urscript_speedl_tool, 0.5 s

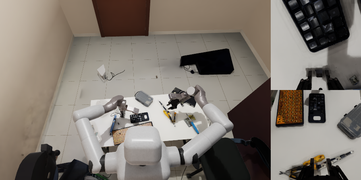R 257 1165 575, -61 79 -10, -16 1 99, 28. L -140 1279 552, 0 100 0, -23 1 -97, 29. Camera 1296, -2 84 54, 100 2 0

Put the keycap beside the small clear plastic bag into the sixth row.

speedl(in_tool([0.000, 0.000, 0.000, 0.00, 0.00, 0.00]), a=5) # right
rq_move(152) # right
speedl(in_tool([-0.003, 0.000, 0.003, -0.01, 0.02, 0.06]), a=5) # left
rq_move(225) # left
